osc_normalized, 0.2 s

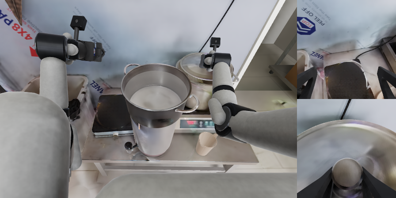R 762 -261 399, 85 -14 -51, -16 -99 1, 38. L 624 283 528, 85 -17 -50, -20 -98 0, 87. Base. Camera 65 59 821, 70 0 -71, 0 -100 0

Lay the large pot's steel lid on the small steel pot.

[-0.036, 0.124, 0.300, 0.024, -0.015, 0.129, 1.00, 0.000, 0.000, 0.000, 0.000, 0.000, 0.000, -0.95, 0.000, 0.000, 0.000]
